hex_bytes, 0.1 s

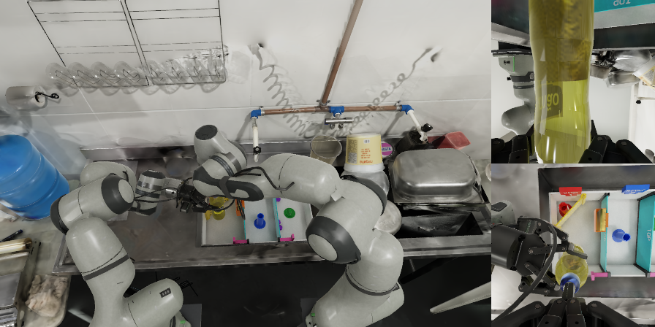R -121 1015 563, 0 100 0, 100 0 5, 0. L -112 1105 561, 96 0 -29, 29 0 96, 59. Camera 1250, 0 83 56, 100 0 0

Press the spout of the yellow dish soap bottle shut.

7FD8027FD800800800FF27FD7FB802800800800C8A
